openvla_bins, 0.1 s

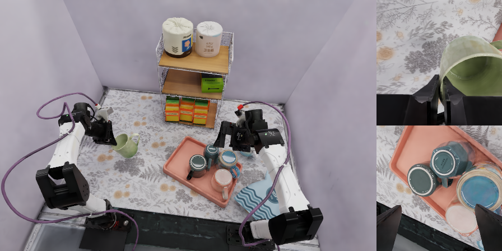R 155 83 839, -43 5 90, 89 19 41, 90. L -338 77 916, 38 21 90, 92 -7 -38, 5. Camera 968, 3 -56 -83

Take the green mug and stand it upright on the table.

131 133 132 127 139 118 255 117 132 135 130 118 136 0
